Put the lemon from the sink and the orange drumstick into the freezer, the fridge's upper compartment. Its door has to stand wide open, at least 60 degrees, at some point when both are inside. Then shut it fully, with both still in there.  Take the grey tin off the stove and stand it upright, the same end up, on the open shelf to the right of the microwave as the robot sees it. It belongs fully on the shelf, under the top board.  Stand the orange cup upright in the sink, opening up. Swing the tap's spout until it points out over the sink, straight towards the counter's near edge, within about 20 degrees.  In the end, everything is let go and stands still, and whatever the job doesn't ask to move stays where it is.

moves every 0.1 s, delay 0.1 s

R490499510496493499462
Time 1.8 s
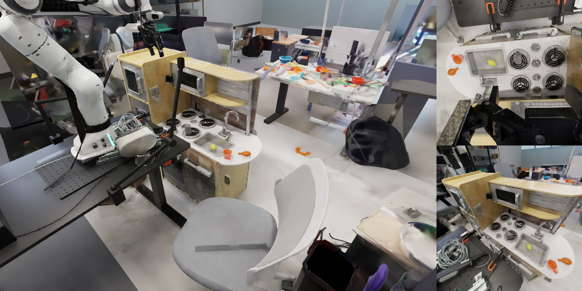C537 R421593566515599500430511571088e336517472

R480498521491486498462
R471497530487480497465
R469495533484477497475
R470493534484476497484
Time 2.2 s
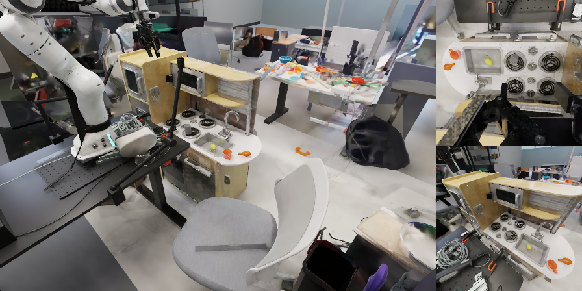C537 R414594572517598496423516561062e337516474

R472493534483476497493
R473493534483476497500
R473493535483476497500
R472493535483476497500
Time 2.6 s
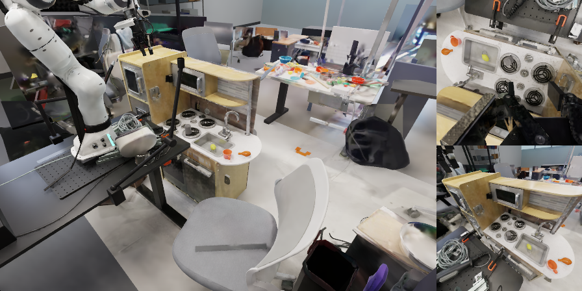C537 R402593583524596486411528535050e342514481

R472493535483476498500
R472493535483476498500
R472493536483475498500
R472494536484475498500
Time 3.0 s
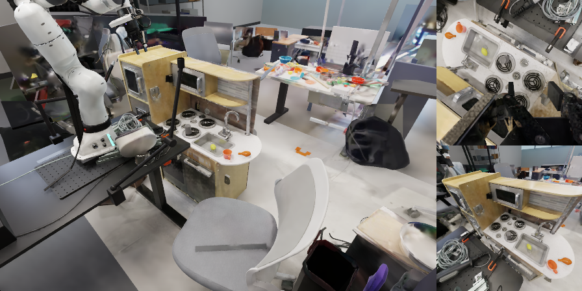C537 R391593592531593478406533508050e346513490

R472495535484475498500
R472496534484476498500
R472496533484476498500
R471497533484476498500
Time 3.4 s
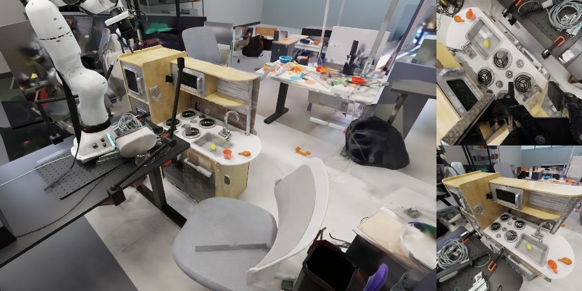C537 R381593601539588474408535480050e350514500

R471498533484476498500
R471500531484476499500
R471501530484476499500
R471503528484476499500
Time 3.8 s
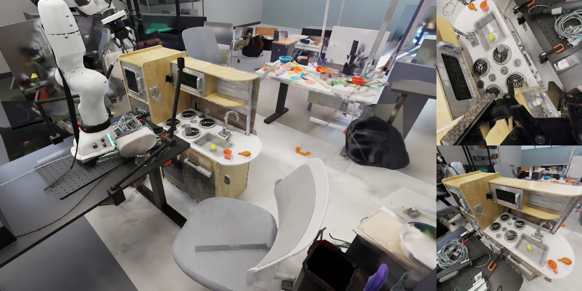C537 R372594607546584472416532457050e353515509

R471504527484476499500
R471506524484476499500
R472508522484476499500
R473510519484476499500
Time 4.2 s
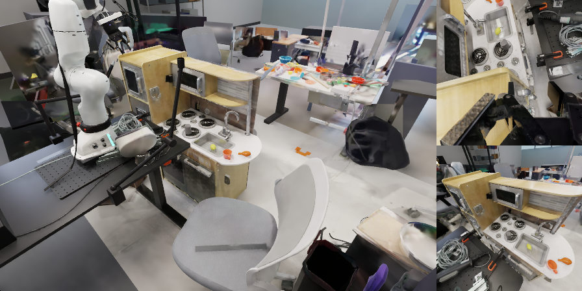C537 R362598613554580472429525434050e354518519

R473512517484476498500
R475514514484476498500
R476516512484476498500
R479517509484477498500
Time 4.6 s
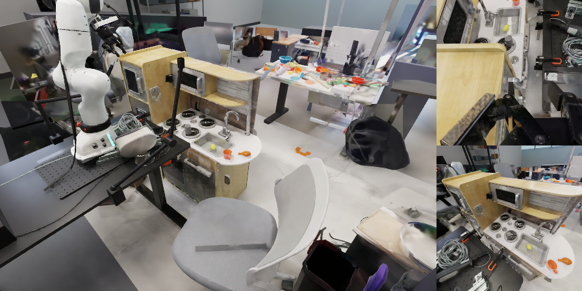C537 R353603617561575475448514416050e354522526

R481518507484477498500
R484519505484477498500
R487521502484476498500
R491523500483476497500
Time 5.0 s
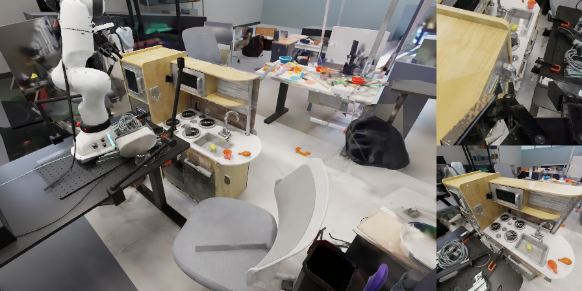C537 R346612618568571479472499404050e353525532

R494524498484476497500
R498526498484476498500
R501527499485475498500
R506528500485475499500
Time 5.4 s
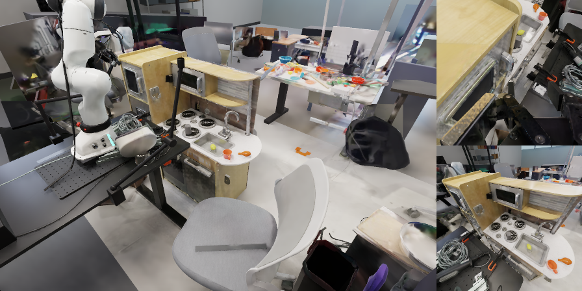C537 R344619616573566482491484402050e352526535

R510528499485475499500
R515528499485475499500
R520528499485475499500
R528527499485475500500
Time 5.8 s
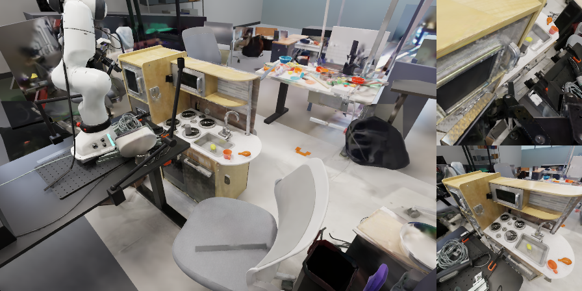C537 R346628615577563489513468406050e353527536

R534526498485475500500
R540523498486476500500
R542517498488478500500
R537510498491482500500
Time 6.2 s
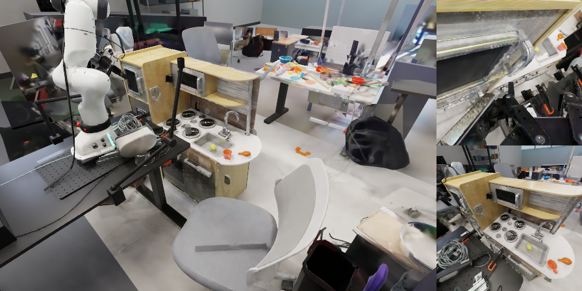C537 R355639615578562496533454417050e356527535

R532506499493486500500
R527503500495488500500
R522503502497490501500
R520502502498491501500
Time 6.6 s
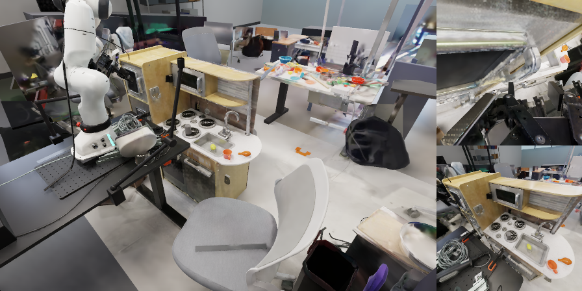C537 R363643614578563500542448426050e359526534

R515499502499493500500
R513498502499494500500
R511497503500495500500
R512498503500495500500
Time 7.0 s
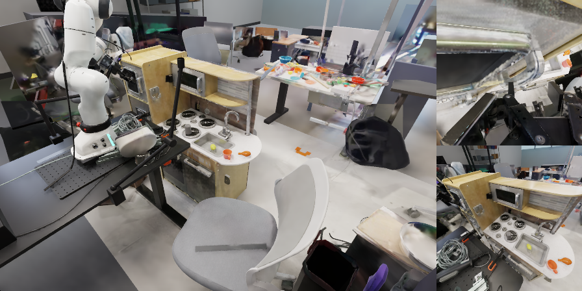C537 R367646614577564502546446429050e360525533

R513499503500495500500
R513500503500495500500
R512499503500496500500
R509497503500496500500
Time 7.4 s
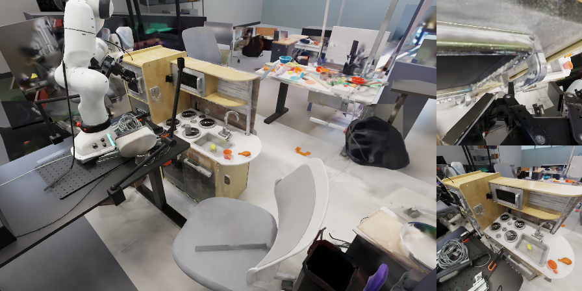C537 R369647614577564502547446430050e361525533

R507496503501496500500
R505495503501496500500
R505495503501497500500
R505494503501497500500
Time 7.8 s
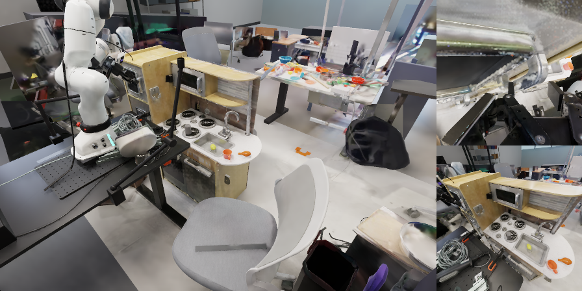C537 R370648614577564503548446431050e361525533

R505494503
R505494502
R504495501
R502497500
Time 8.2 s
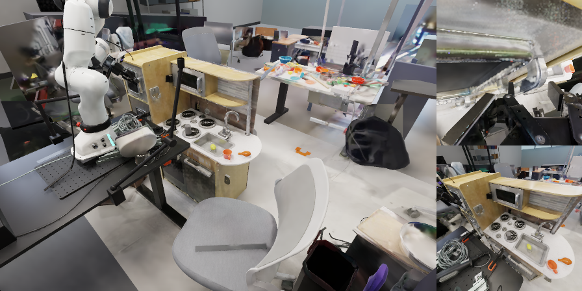C537 R371647615577564505549446432050e361525532

hold
hold
hold
hold
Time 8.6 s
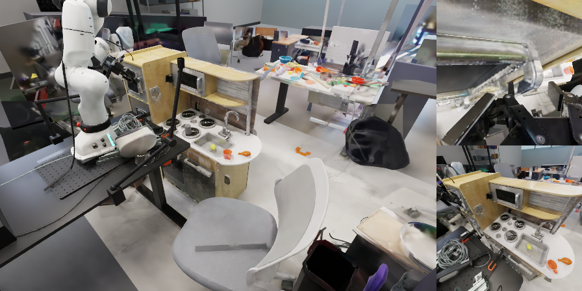C537 R371646614577564506550446432050e361524530

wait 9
R499501501500500500460
R499501501500500500460
R499501501500500500460
R502500498499501499462
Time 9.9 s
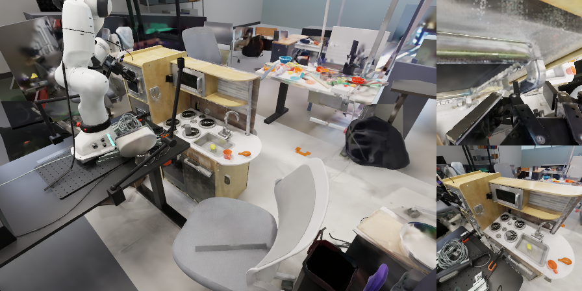C537 R370646615576565507551447432033e361524531

R504499497499502499468
R504499497499502499468
R504499497499502499468
R504499497
R504499497
R504499497
R504499497
R496499490500507498490
R488499484501513498490
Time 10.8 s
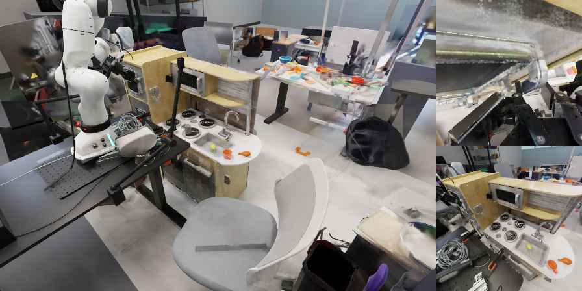C537 R370646615576565507551447432033e361524531

R475499476500520498490
R465499469500525498490
R471500474499520499490
R467500475499521499490
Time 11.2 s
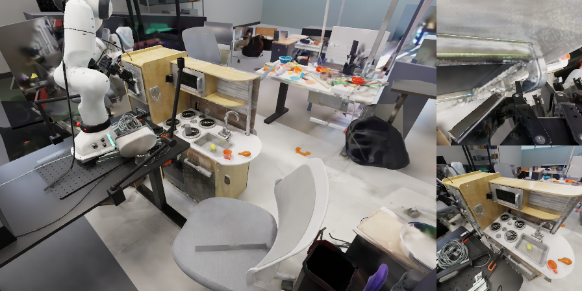C537 R364646611577564495539448424032e359526534

R463500475499523500490
R469500479499519500490
R464500479499521500490
R458500479499524500490
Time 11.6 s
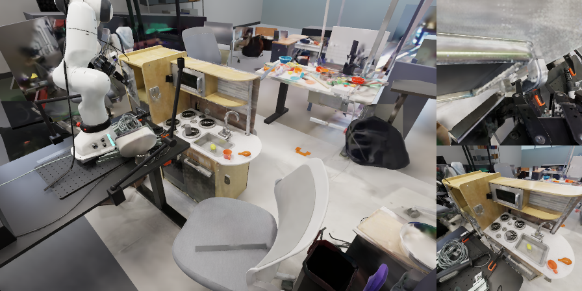C537 R356646606575563482524448418032e357530539

R465500482499520500490
R460501484498522500490
R455501485498524501490
R462501487498520501490
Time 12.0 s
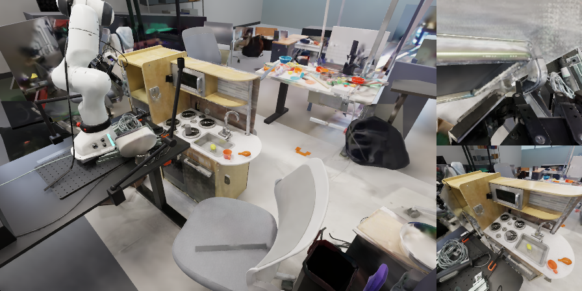C537 R345646602570564467507449415031e355534545

R457501489498522501490
R452501491498524501490
R459501492498520501490
R455502495498522501490
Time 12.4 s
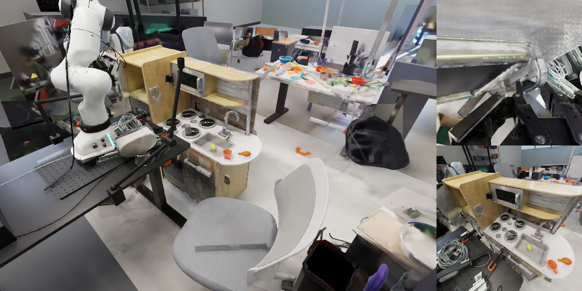C537 R336646601562564455491449415031e353540550

R450502497498524501490
R458502497498520501490
R453502501498522501490
R449502504498524501490
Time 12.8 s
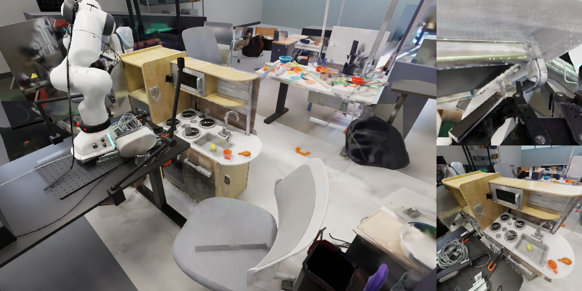C537 R327646601554564445477449417031e350545554

R456502503498520501490
R455503506498520501490
R457503508498520502490
R457503509498520502490
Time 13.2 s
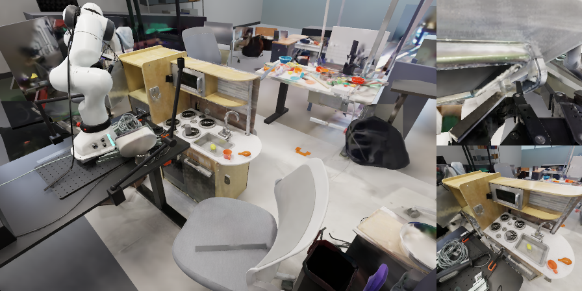C537 R318646603544564437463449423031e348551559

R464503507498516502490
R468503507498514502490
R470503507499512502490
R472503507499512502490
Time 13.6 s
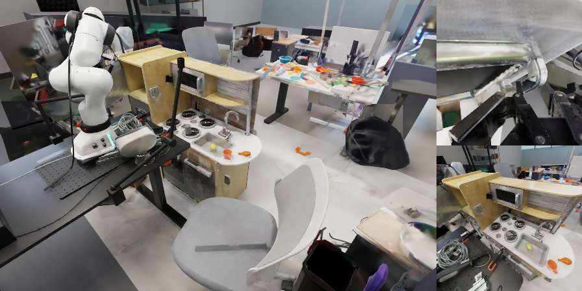C537 R311646606535563431452449429031e345557562

R474503506499511502490
R475504506499510502490
R476504505499509502490
R477504505499509502490
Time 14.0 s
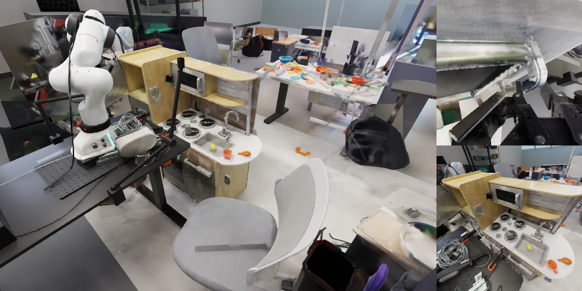C537 R307646608529563428447448433031e344561563

R477504505499509502490
R479504504499507502490
R482504503499506502490
R484504501499504502490
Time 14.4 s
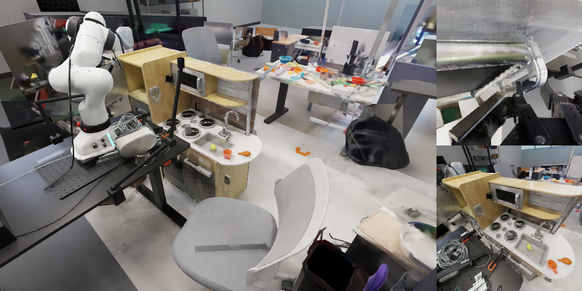C537 R305646609526563427443448436031e343564564

R485504501500504502490
R486504500500503503490
R486504500500503503490
R486504500500503503490
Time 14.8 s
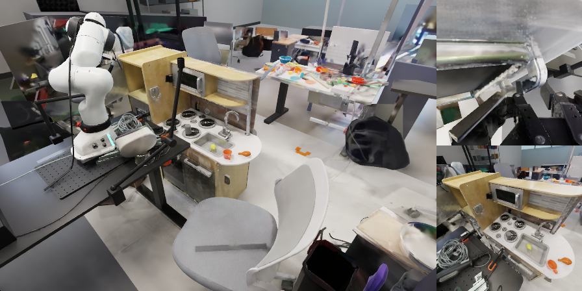C537 R305646609526563426443448436031e343564564

R486504500500503503490
R487504499500502502490
R488504499
R489504498
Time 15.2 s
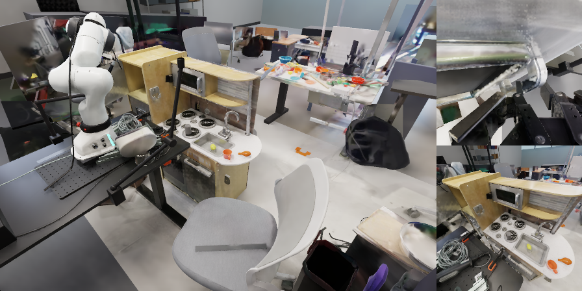C537 R304645610524563426442448437031e342565565

R489504498
R489504498
R489504498500501502521
R489504498500501502521
R489504498500501502521
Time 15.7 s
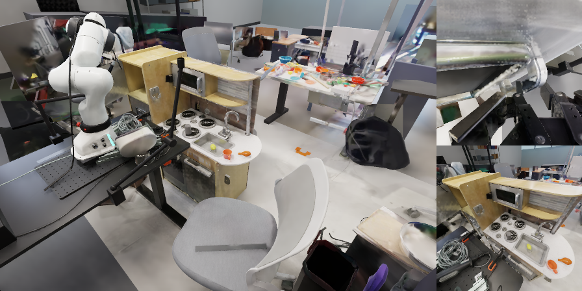C537 R304646610524563426442448437031e342565565

R490503498500501502521
R494501501501500501512
R497498504
R500495505
